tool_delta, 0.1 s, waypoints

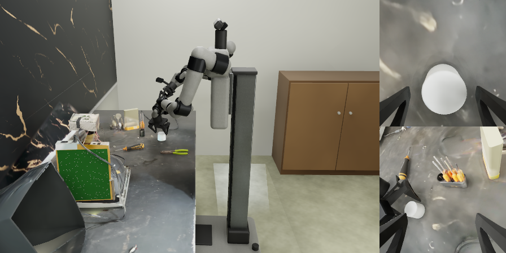R -184 641 2259, -59 60 -53, -36 40 85, 76. L -174 793 2068, 17 94 30, 88 -1 -47, 74. Base. Camera 842, 0 34 94, 100 0 0

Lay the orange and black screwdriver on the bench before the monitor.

R500500500500500502501 L496491459500495509502 B500500500
